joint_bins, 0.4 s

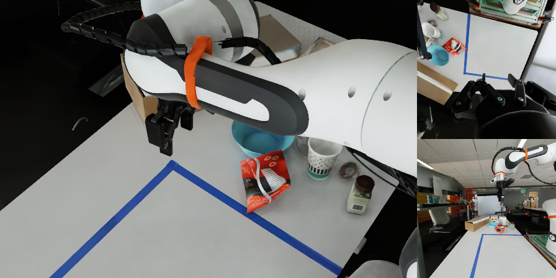R joints -1 -26 -13 -126 -3 100 -21, 404 -108 438, -2 6 -100, -15 99 6, 66. Camera 3 344 1132, 39 -53 -76, -80 -59 0

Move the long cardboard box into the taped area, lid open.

124 180 153 140 49 163 189 64
